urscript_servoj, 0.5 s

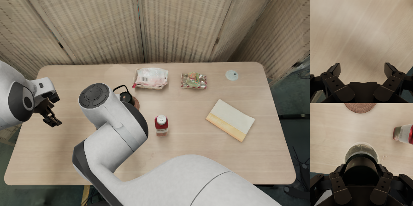R joints 60 -2 -12 -130 1 128 -8, 340 133 237, -2 2 -100, 18 -98 -2, 61. L joints 29 -10 -6 -142 -2 132 33, 419 427 220, 0 -1 -100, -81 -59 1, 85. Camera 177 -23 901, 42 5 -91, 5 -100 -3
servoj([1.0511, -0.0374, -0.2145, -2.2673, 0.0226, 2.2290, -0.1451]) # right
rq_move(73) # right
servoj([0.5084, -0.1769, -0.1114, -2.4726, -0.0309, 2.2956, 0.5782]) # left
rq_move(1) # left

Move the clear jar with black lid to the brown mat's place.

servoj([1.0146, -0.1820, -0.2108, -2.2155, -0.0439, 2.0329, -0.1203]) # right
rq_move(193) # right
servoj([0.4788, -0.1376, -0.1307, -2.4403, -0.0291, 2.3030, 0.5293]) # left
